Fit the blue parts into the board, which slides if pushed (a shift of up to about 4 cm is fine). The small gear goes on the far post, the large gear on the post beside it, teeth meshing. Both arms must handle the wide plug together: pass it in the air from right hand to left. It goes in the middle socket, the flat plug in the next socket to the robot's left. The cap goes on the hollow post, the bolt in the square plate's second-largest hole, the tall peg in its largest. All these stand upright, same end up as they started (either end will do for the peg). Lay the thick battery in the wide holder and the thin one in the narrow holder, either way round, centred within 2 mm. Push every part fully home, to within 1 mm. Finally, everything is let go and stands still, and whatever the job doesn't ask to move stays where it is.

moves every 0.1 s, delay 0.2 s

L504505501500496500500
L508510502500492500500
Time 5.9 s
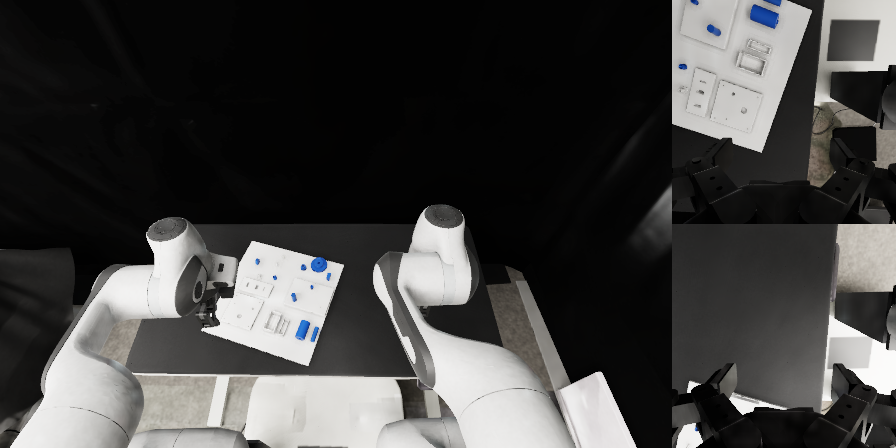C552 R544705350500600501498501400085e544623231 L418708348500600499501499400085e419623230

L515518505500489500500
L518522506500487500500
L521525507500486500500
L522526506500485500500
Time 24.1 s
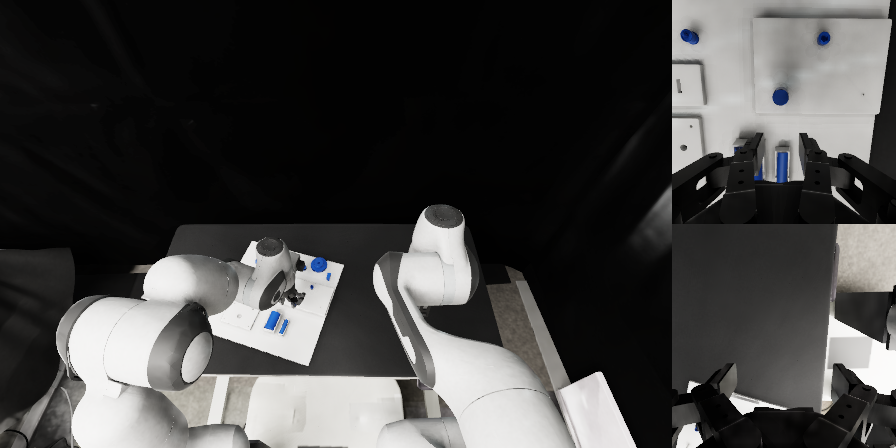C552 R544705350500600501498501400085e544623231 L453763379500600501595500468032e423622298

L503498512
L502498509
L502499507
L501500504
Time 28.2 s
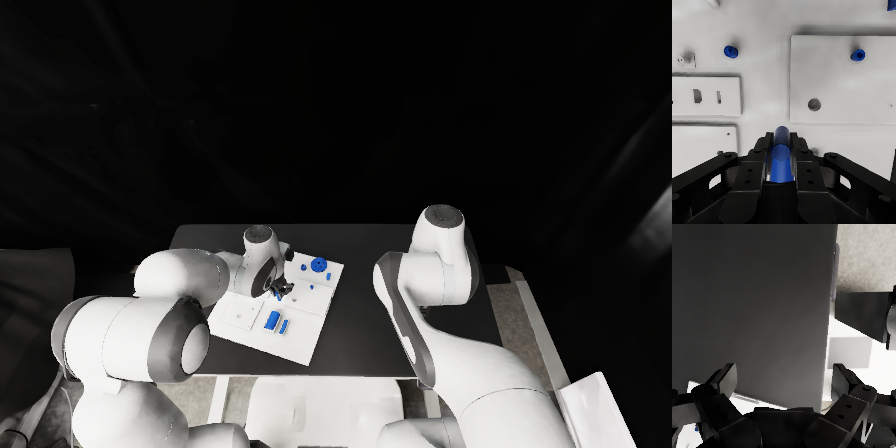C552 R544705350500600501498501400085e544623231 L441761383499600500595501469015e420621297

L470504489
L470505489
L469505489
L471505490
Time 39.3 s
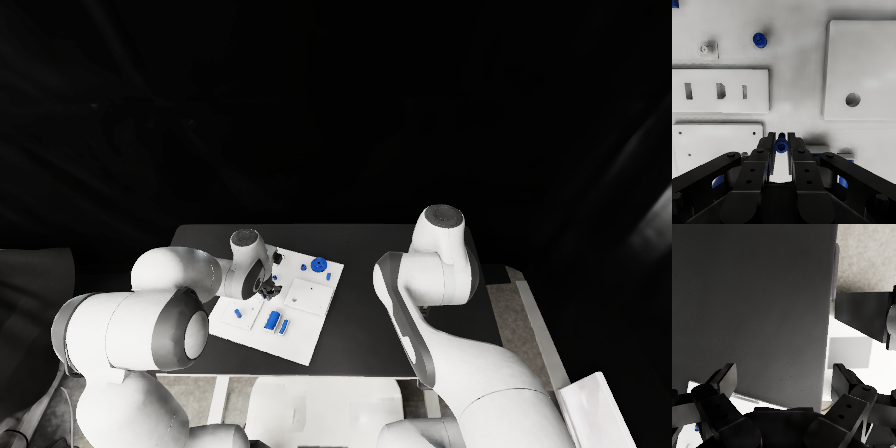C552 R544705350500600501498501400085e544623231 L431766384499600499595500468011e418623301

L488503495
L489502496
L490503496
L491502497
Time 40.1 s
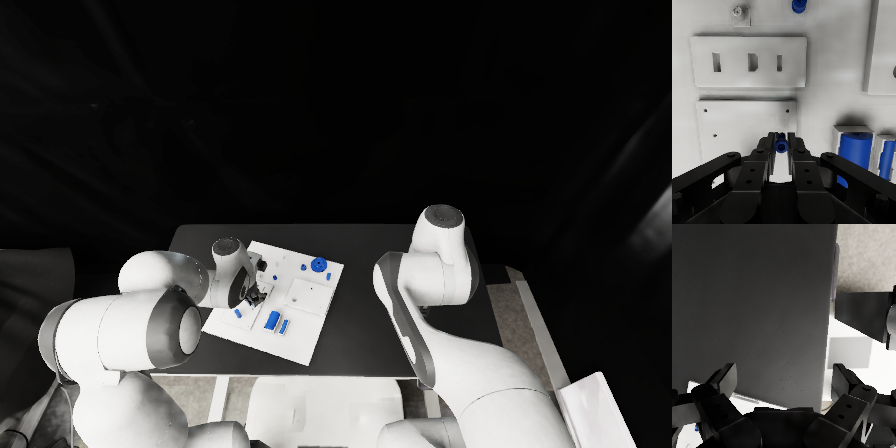C552 R544705350500600501498501400085e544623231 L421769380500600499595500468011e416623301

L495504499
L498502501
hold
hold
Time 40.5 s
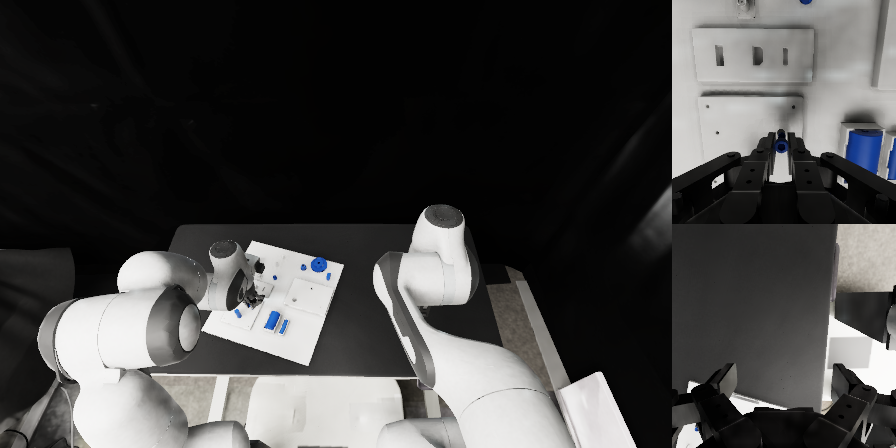C552 R544705350500600501498501400085e544623231 L420771380500600499595500468011e415623302

hold
L500501501
L500502501502500500490
L499504501
L499504499
L499504499
L500503501
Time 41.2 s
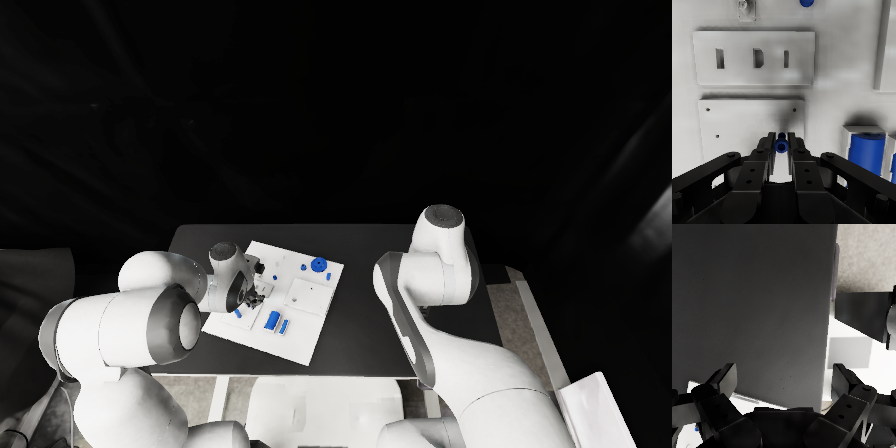C552 R544705350500600501498501400085e544623231 L420772380500600501595500468011e415624302

L500503501
L500503501
L500503500
L500504500
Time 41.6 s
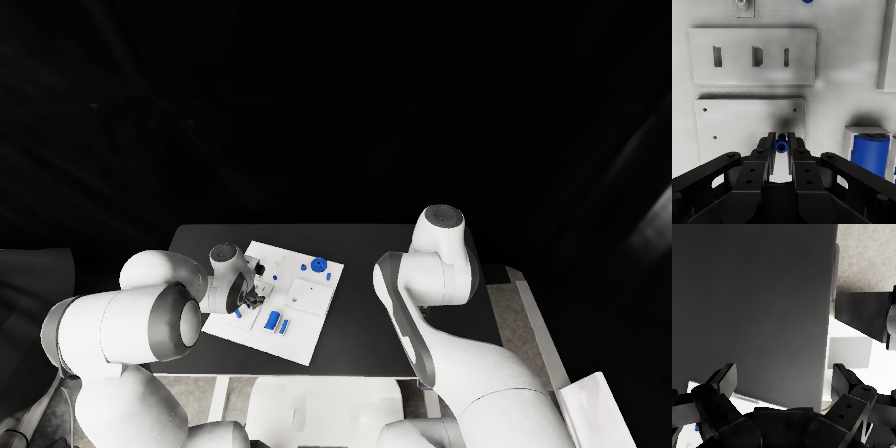C552 R544705350500600501498501400085e544623231 L420773380500600501595500468011e415624304

L500504500
L499503501
L499504500
L500506500
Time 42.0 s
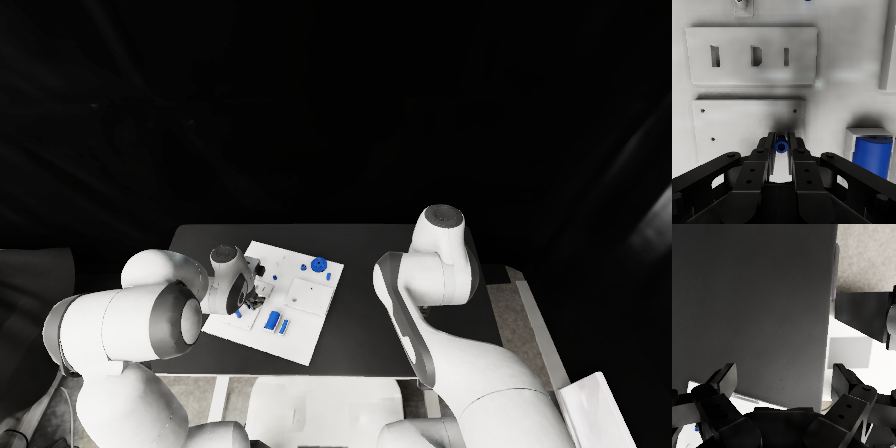C552 R544705350500600501498501400085e544623231 L420774380500600501595501468011e415625304

L500500500
hold
hold
hold
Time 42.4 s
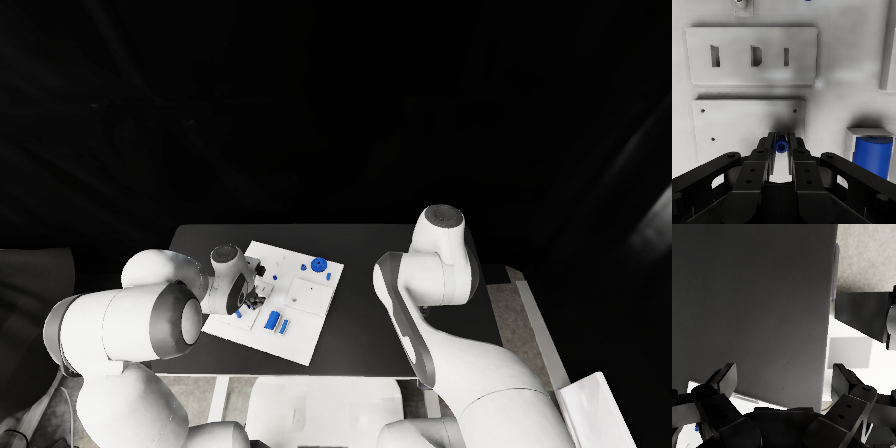C552 R544705350500600501498501400085e544623231 L420774380500600501595501468011e415625304

L500500500500500500514
L500500500500500500513
L500494500500500500513
L500489500500500500506
L505485508
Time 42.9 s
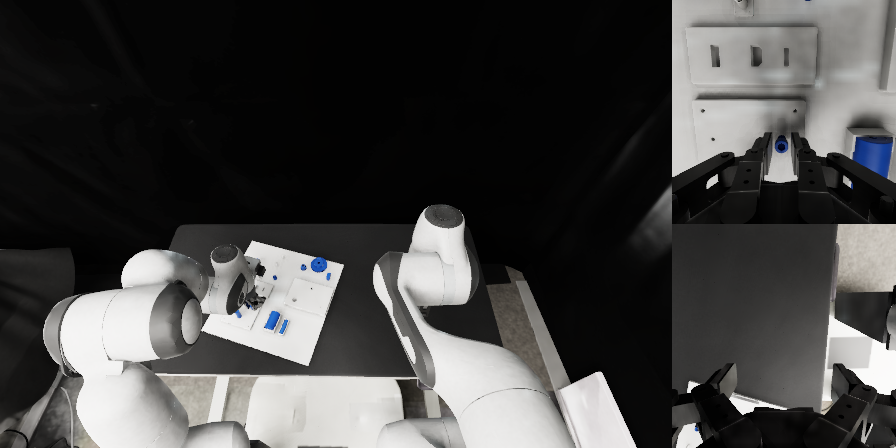C552 R544705350500600501498501400085e544623231 L420774380500600502595501468024e415624304

L510487516
L514492526
L515495529
L516497530
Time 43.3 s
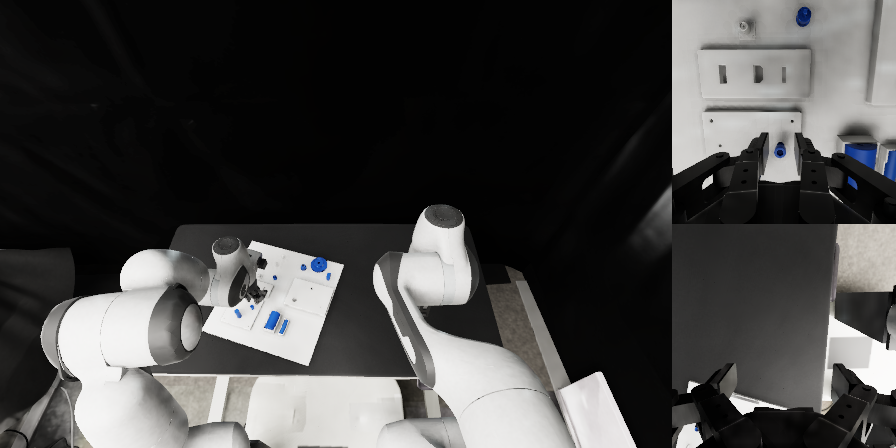C552 R544705350500600501498501400085e544623231 L423768386499600502595501468024e416624304

L516497529
L514498528498500500500
L511500524
L508500519
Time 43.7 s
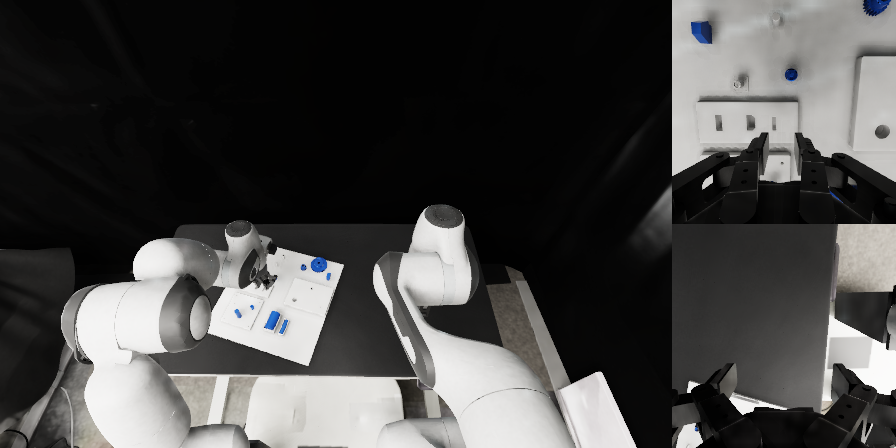C552 R544705350500600501498501400085e544623231 L430767398500600501595500468024e417628310

L507501514
L506501511
L505501511
L504501509
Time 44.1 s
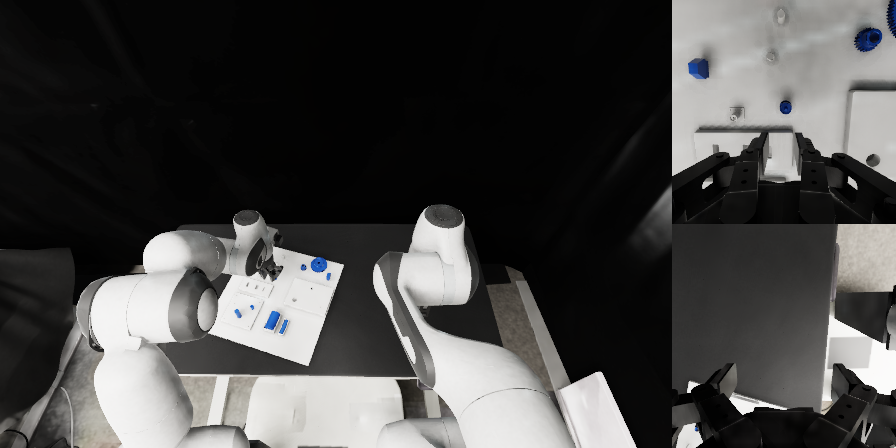C552 R544705350500600501498501400085e544623231 L433768405500600500595500468024e418631315

L503500507
L501500504
L501502503
L502503504
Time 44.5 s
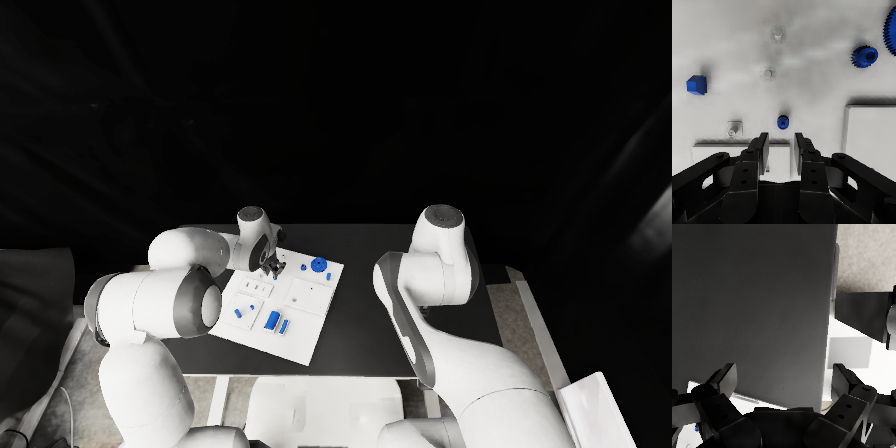C552 R544705350500600501498501400085e544623231 L435768408500600500595500468024e419633317

L503504506
L503503506
L500502502
hold
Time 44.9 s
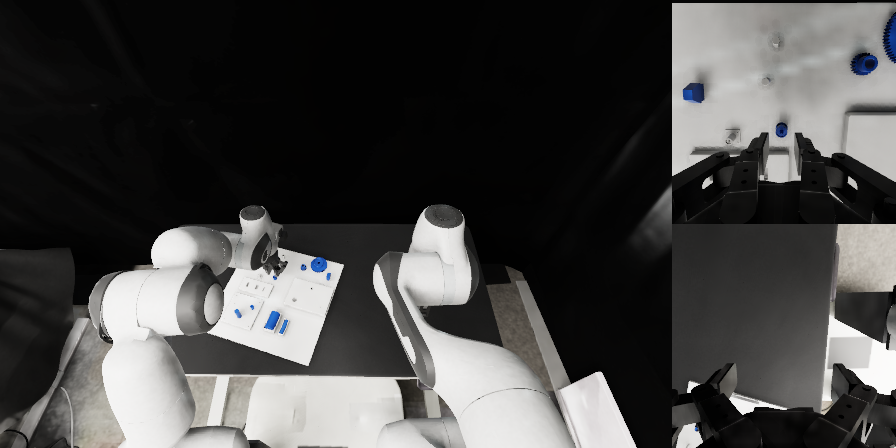C552 R544705350500600501498501400085e544623231 L436770410500600500595500468024e419634318

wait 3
L500504499
L500508499
L500512500
L500511501
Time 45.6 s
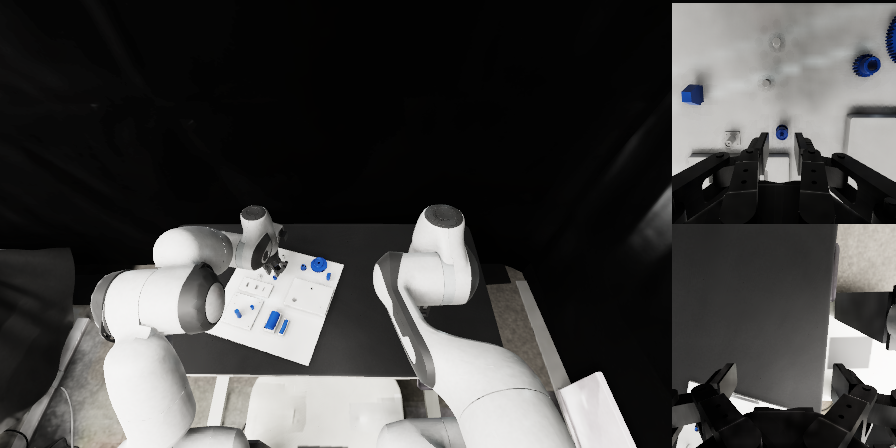C552 R544705350500600501498501400085e544623231 L436771410500600500595500468024e419635319

L500508502
L500506502
L500507501
L500508501
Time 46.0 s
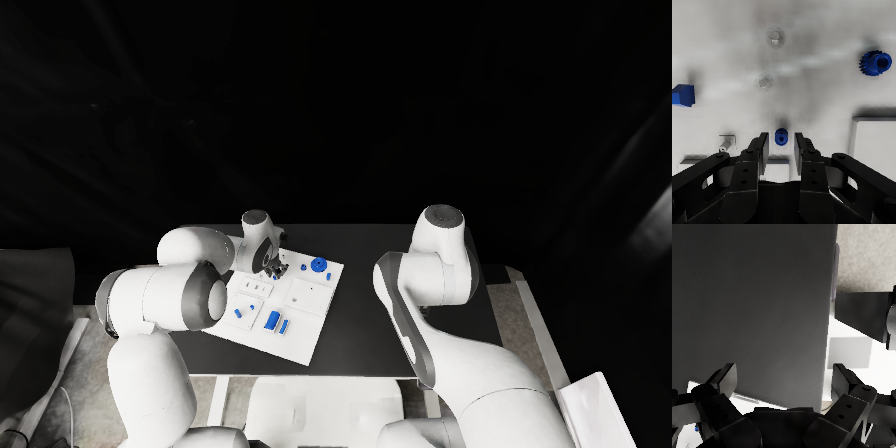C552 R544705350500600501498501400085e544623231 L436775410500600500595500468024e419637321

L500507501
L500504501500499500476
L500502501500499500476
L500500502500500500478
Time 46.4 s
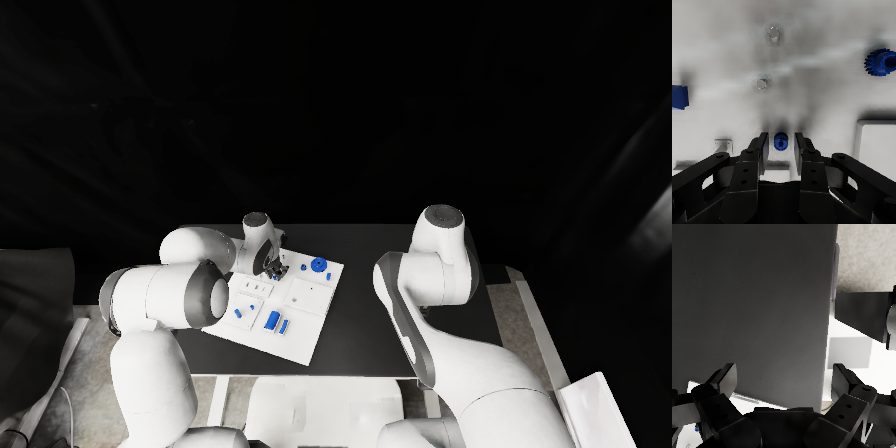C552 R544705350500600501498501400085e544623231 L436777409500600500595500468022e419638322

L500500501500500500487
L500501501500500500488
L500501501500500500488
L500496501500500500488
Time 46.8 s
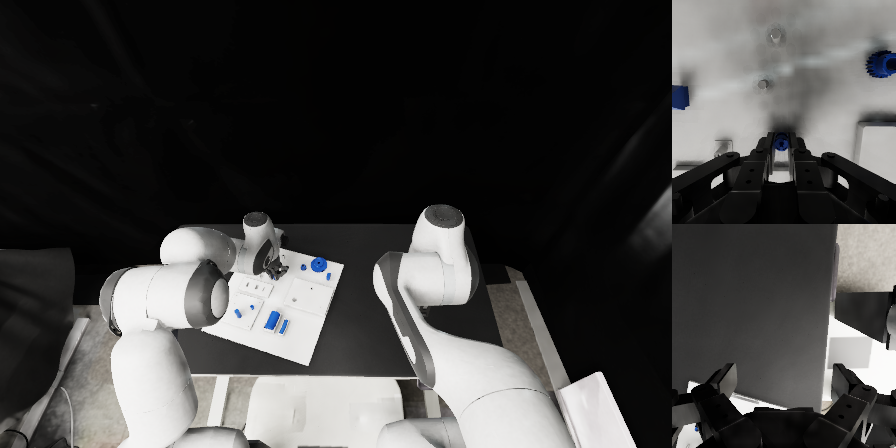C552 R544705350500600501498501400085e544623231 L436777410500600500595500468012e419638322

L500492500
L494487500
L488485500
L481488500
L480492500
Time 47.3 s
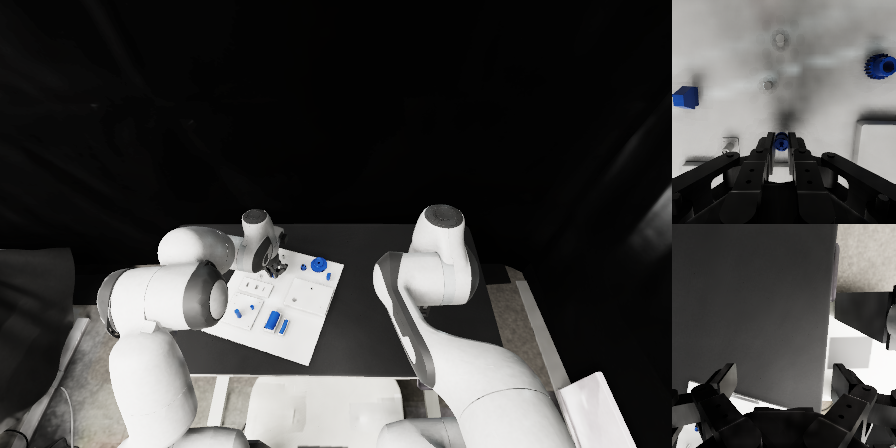C552 R544705350500600501498501400085e544623231 L433773411499600500595501468012e418637321

L485495500
L489496500
L491498500
L491499500
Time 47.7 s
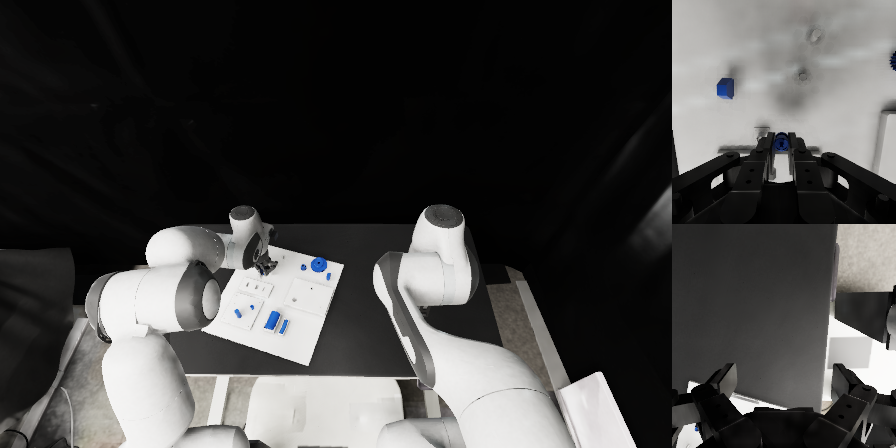C552 R544705350500600501498501400085e544623231 L426771411499600500595501468012e416635320

L492499500
L494499501
L495501501
L496504500
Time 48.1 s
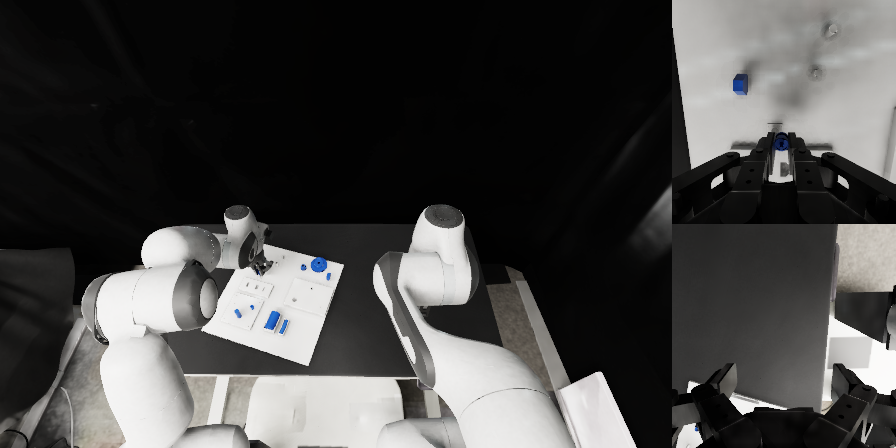C552 R544705350500600501498501400085e544623231 L423771411499600500595501468012e415636320

L497506500
L498503501
hold
hold
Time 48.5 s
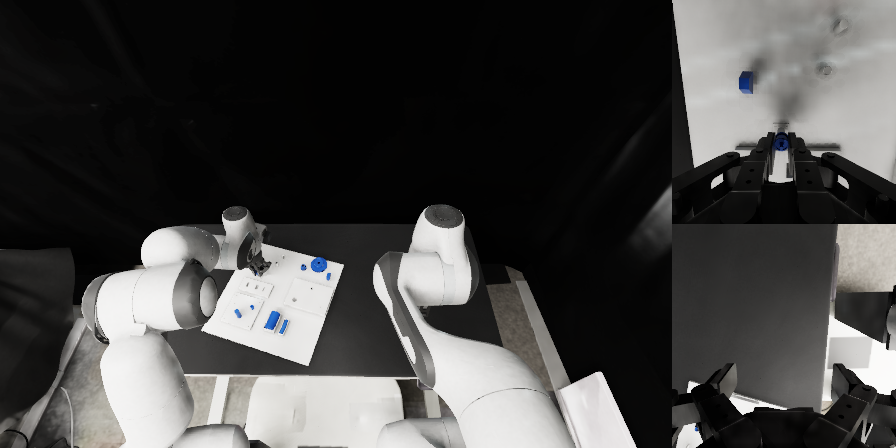C552 R544705350500600501498501400085e544623231 L421773411499600500595500468012e415636320

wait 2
L500501500
L500503501
L500504501
L500504501
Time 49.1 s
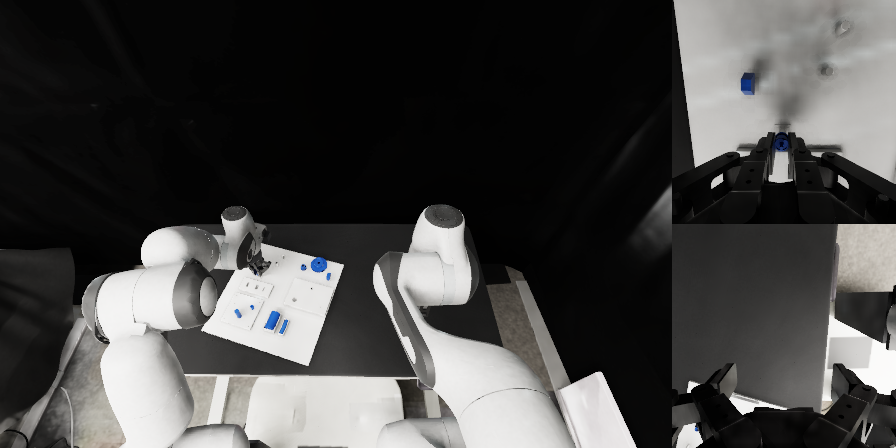C552 R544705350500600501498501400085e544623231 L421773412500600500595500468012e414636320

L500504501
L500504501
L500505501
L500504501
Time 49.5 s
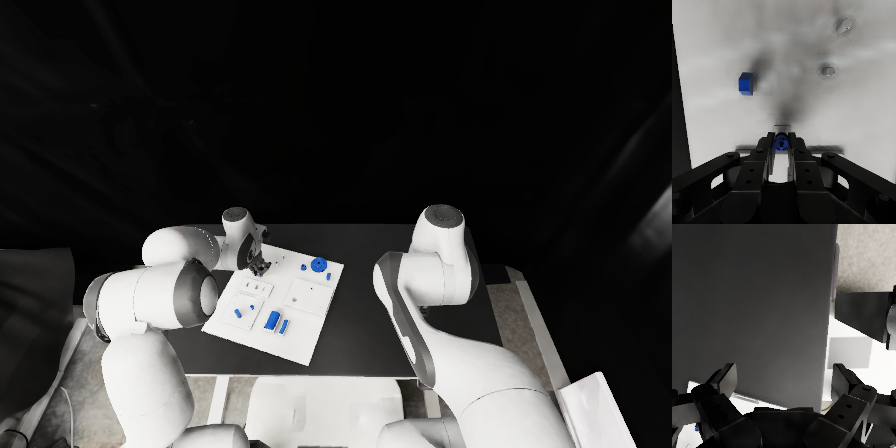C552 R544705350500600501498501400085e544623231 L421774412500600499595500468012e414637321

L500505501
L500506501
L500506501
L500500500
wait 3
L500500500500500500514
L500500500500500500512
L500494500500500500512
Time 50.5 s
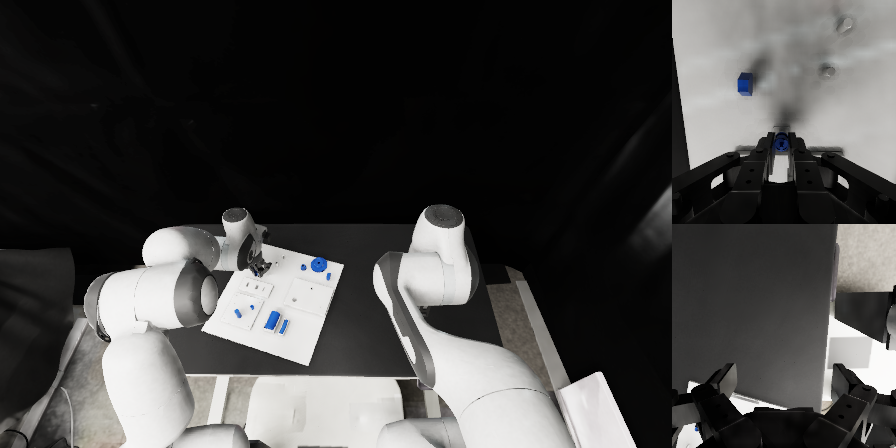C552 R544705350500600501498501400085e544623231 L421774412500600500595500468012e414637321

L500489500500500500505
L499482504
L498479509
L496484518500501500500
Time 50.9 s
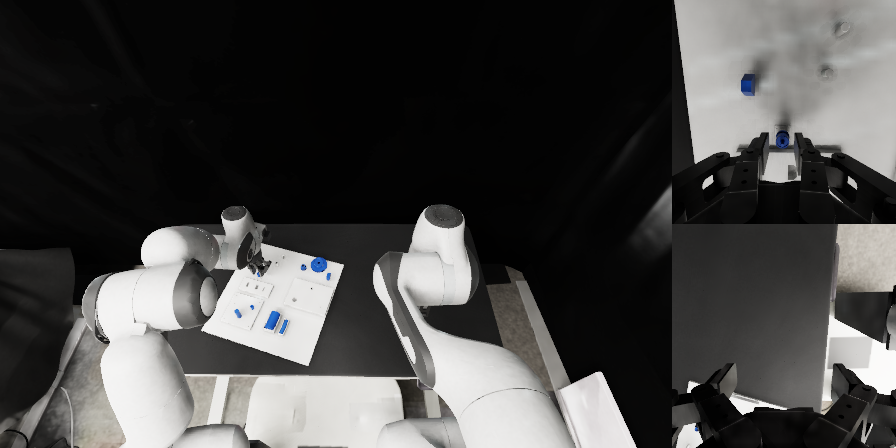C552 R544705350500600501498501400085e544623231 L421770412500600500595500468024e415636320

L495491522499502500500
L496498519
L497502516
L497501513500501500500
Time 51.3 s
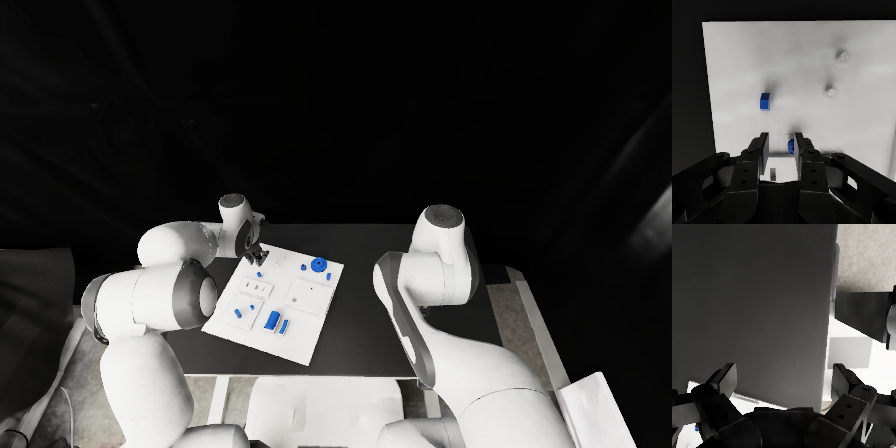C552 R544705350500600501498501400085e544623231 L420765420499600500594500467024e414637321

L497502511
L497502509
L498502508
L498503507500501500500
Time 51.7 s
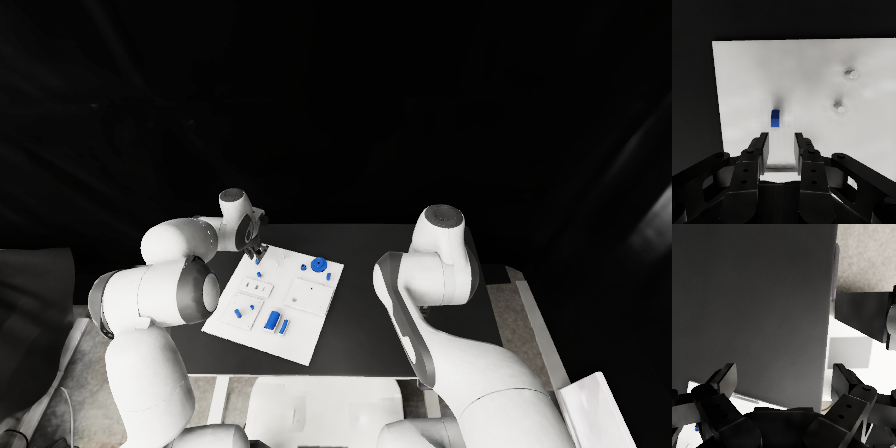C552 R544705350500600501498501400085e544623231 L419766424500600500594500466024e414640324

L499505505
L499507504
L499505504
L498502503
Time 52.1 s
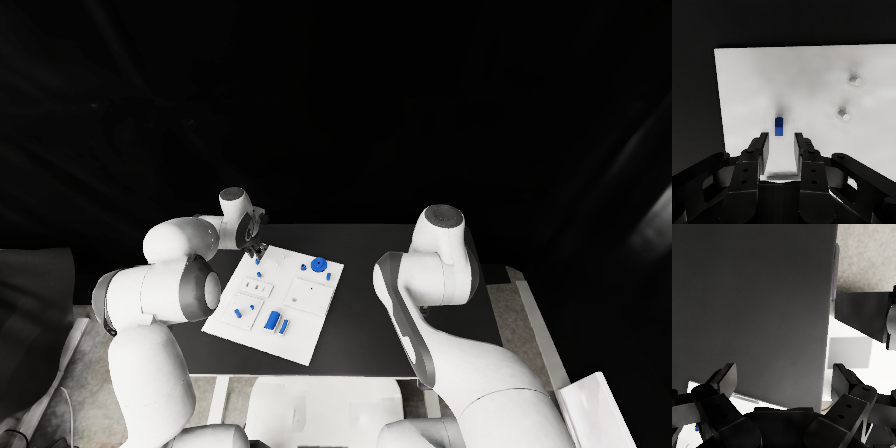C552 R544705350500600501498501400085e544623231 L418768426500600500594500465024e414642326

L499500502
hold
hold
hold
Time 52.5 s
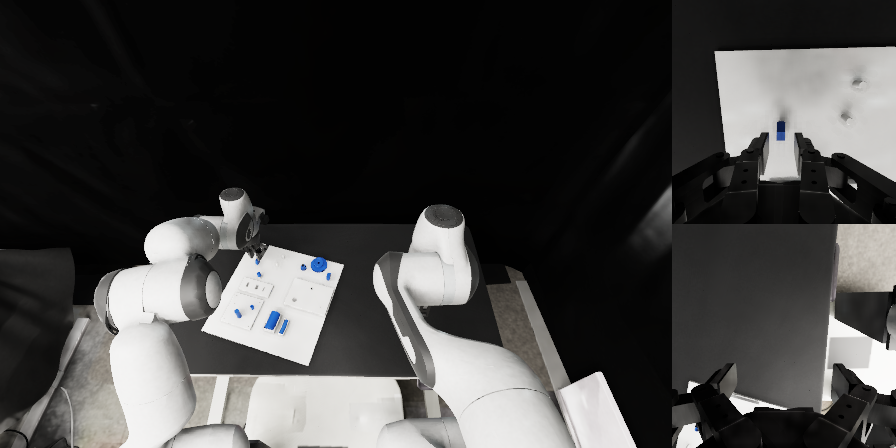C552 R544705350500600501498501400085e544623231 L418768427500600500594500465024e414642326

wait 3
L500504500
L500508500
L500510500
L499509501
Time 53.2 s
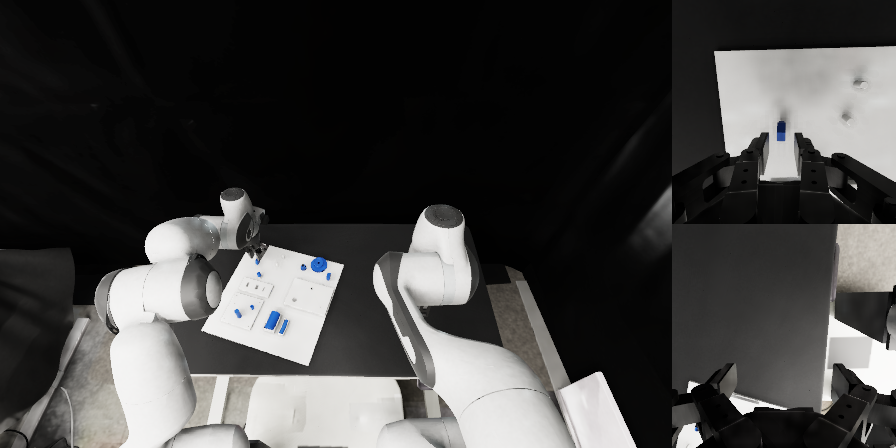C552 R544705350500600501498501400085e544623231 L418770427500600499594500465024e413643327

L499507501
L500505501
L501505501
L500506501
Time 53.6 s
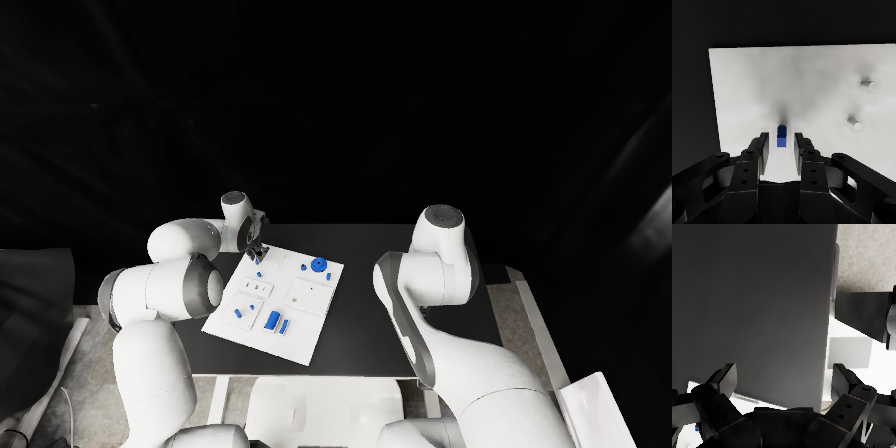C552 R544705350500600501498501400085e544623231 L418773427500600500594500465024e413645328

L500506500
L500503500500501500476
L500500501500501500476
L500499501500500500479
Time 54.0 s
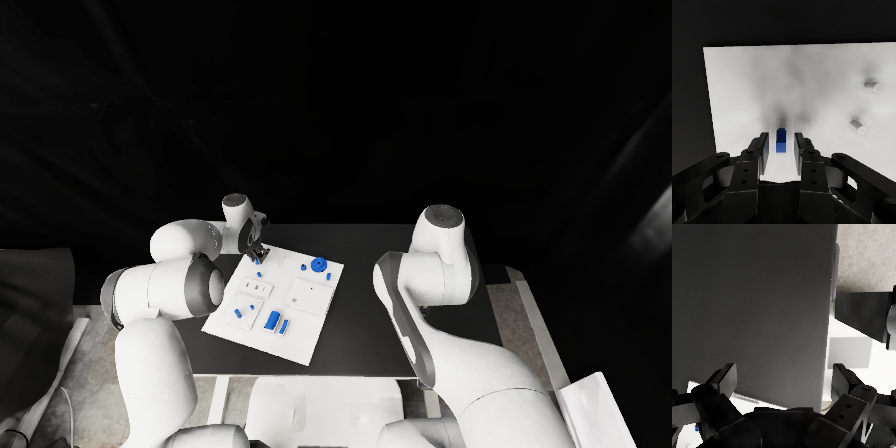C552 R544705350500600501498501400085e544623231 L418775427500600500594500465021e413646329

L500500500500500500487
L500500499500500500491
L500500499500500500491
L500496500500500500491
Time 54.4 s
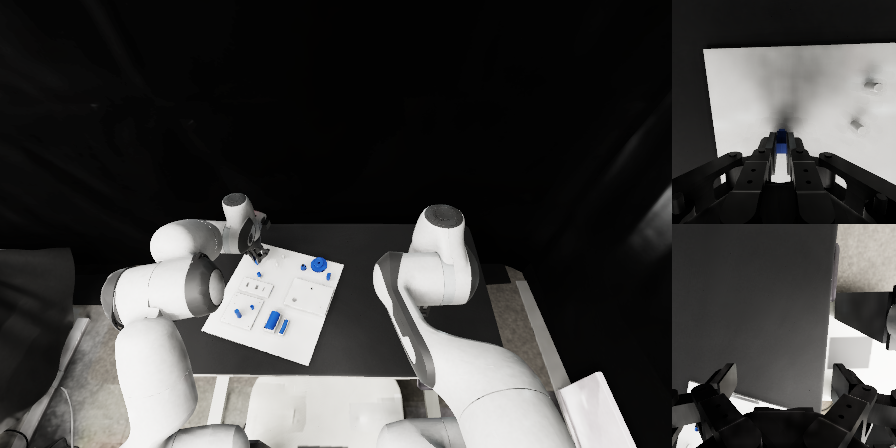C552 R544705350500600501498501400085e544623231 L418775427500600500594500465009e413645328

L500491500
L498488491
L497488482
L494492473500499499491
L493494471
L493497471501499500491
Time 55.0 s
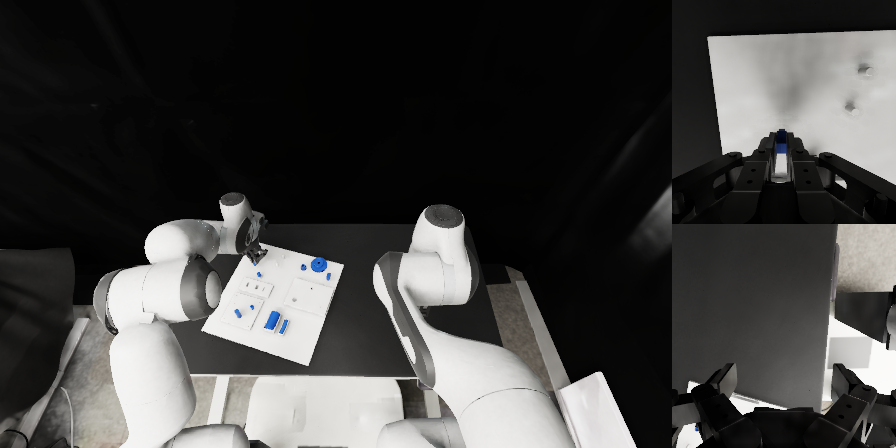C552 R544705350500600501498501400085e544623231 L416770421499600499594500465009e413641324

L495498475
L497499481
L497500485500499500491
L497501488
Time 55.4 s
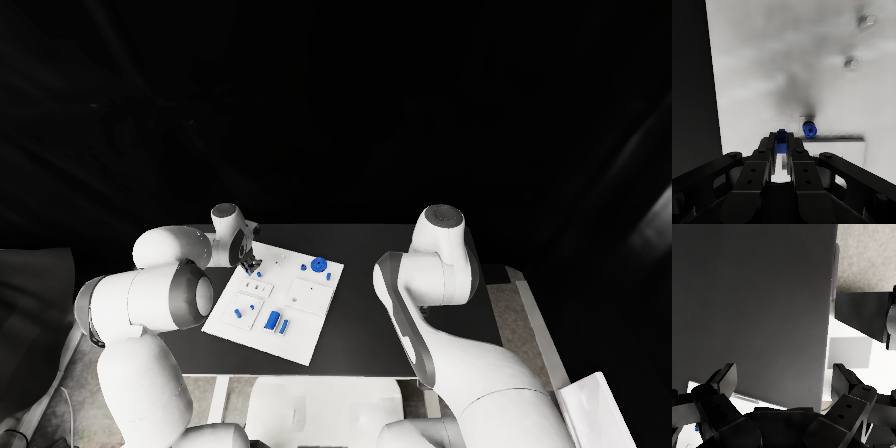C552 R544705350500600501498501400085e544623231 L414770411499600500594501466009e413635319

L498501489
L499500491501499499491
L499500493
L499502494
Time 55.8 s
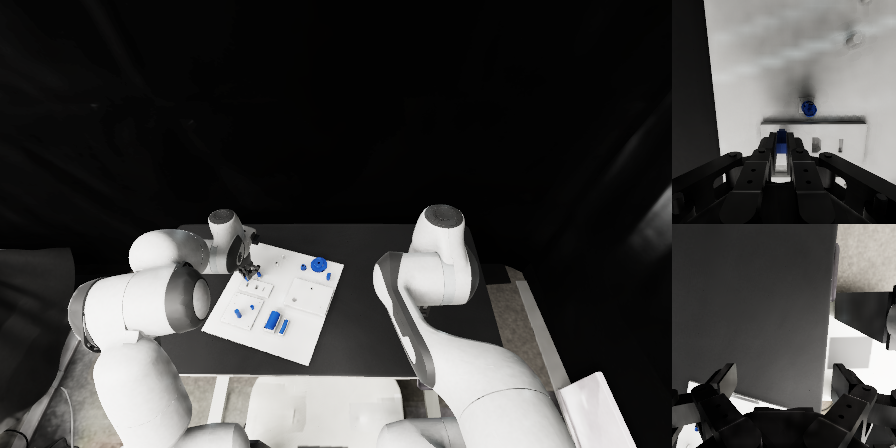C552 R544705350500600501498501400085e544623231 L413770406499600500595501467009e413633316

L499504495
L499504495500499500491
L499503497
hold
